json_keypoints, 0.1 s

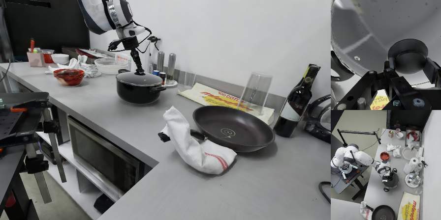R 596 308 156, 38 -6 -92, 15 99 0, 47. Camera 332 -534 360, 42 80 -43, 90 -41 12
{"arm": {"points": [550.4, 315.0, 266.9, 591.3, 275.3, 156.1, 601.5, 341.4, 156.4]}}

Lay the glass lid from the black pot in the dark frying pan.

{"arm": {"points": [558.9, 300.3, 318.0, 602.7, 280.1, 207.3, 606.8, 307.0, 207.3]}}
